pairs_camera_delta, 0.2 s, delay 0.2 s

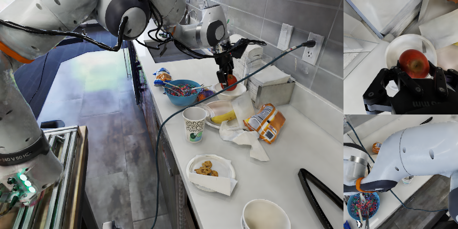R 265 -147 1045, 34 77 55, -47 64 -61, 68. Camera 564, -3 -82 -56

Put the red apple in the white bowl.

position x=+7 y=+21 z=+23 rotation rx=-0.4 ry=+0.6 rz=-0.9 grip=-41
